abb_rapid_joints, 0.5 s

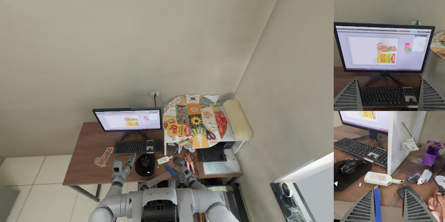R joints -138 -42 -5 -138 21 -22 -5, 340 -115 115, 72 40 -57, 49 -87 2, 59. L joints 157 11 -13 -168 -20 26 8, 364 247 328, 93 -3 -37, -2 -100 3, 119. Camera -126 -26 1398, 63 -3 -77, -5 -100 -1
T_ROB_R: MoveAbsJ [-137.7,-41.8,-5.1,-138.5,21.2,-21.9,-4.9], vmax, fine, tool0;
T_ROB_R: g_MoveTo 59.4;
T_ROB_L: MoveAbsJ [157.0,11.4,-12.9,-167.5,-20.4,25.9,8.1], vmax, fine, tool0;
T_ROB_L: g_MoveTo 119.2;

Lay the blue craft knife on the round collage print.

T_ROB_R: MoveAbsJ [-131.1,-42.6,-10.8,-133.3,19.9,-23.2,-1.9], vmax, fine, tool0;
T_ROB_R: g_MoveTo 50.3;
T_ROB_L: g_MoveTo 119.1;
